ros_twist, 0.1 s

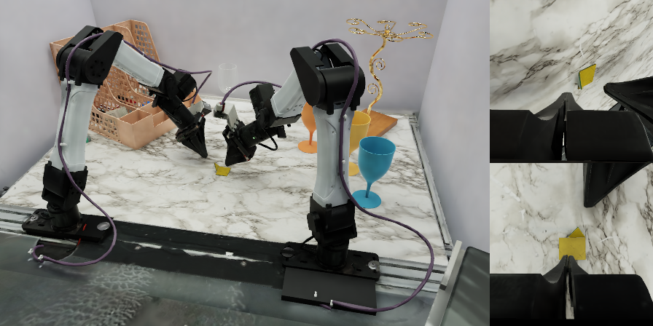R 290 -17 50, 9 80 -59, 100 -7 5, 0. L 331 64 39, 4 -61 -79, -2 -79 61, 0. Camera -641 -243 687, 81 16 -56, 19 -98 0

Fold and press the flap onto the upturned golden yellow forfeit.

right_twist: {linear: {x: 0.002, y: -0.002, z: -0.004}, angular: {x: 0.00, y: 0.03, z: 0.01}}
right_gripper: {position: 0.000}
left_twist: {linear: {x: -0.008, y: 0.001, z: -0.008}, angular: {x: -0.02, y: 0.03, z: 0.03}}
left_gripper: {position: 0.000}
